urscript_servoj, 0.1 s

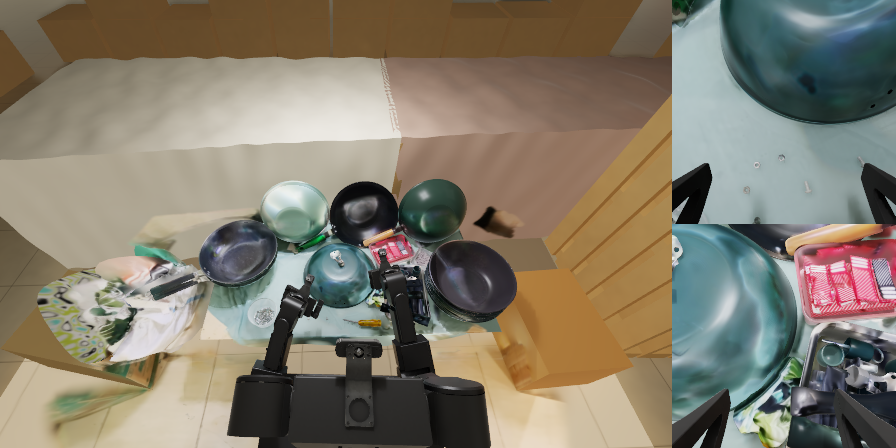R joints -22 0 12 -103 -3 1 85, 497 -114 152, 62 13 -77, 24 -97 4, 69. L joints 8 -11 -9 115 13 -10 -84, 409 167 115, 58 -15 -80, -39 -91 -11, 99. Camera -107 37 1171, 64 2 -77, 2 -100 -1
servoj([-0.3870, -0.0026, 0.2025, -1.7927, -0.0596, 0.0203, 1.4794]) # right
rq_move(79) # right
servoj([0.1453, -0.2002, -0.1542, 2.0109, 0.2309, -0.1830, -1.4686]) # left
rq_move(2) # left

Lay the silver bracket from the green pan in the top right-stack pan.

servoj([-0.5545, 0.0799, 0.4460, -1.6695, -0.2354, -0.1989, 1.5604]) # right
rq_move(103) # right
servoj([0.2552, -0.3340, -0.3607, 1.9800, 0.3508, -0.0403, -1.5594]) # left
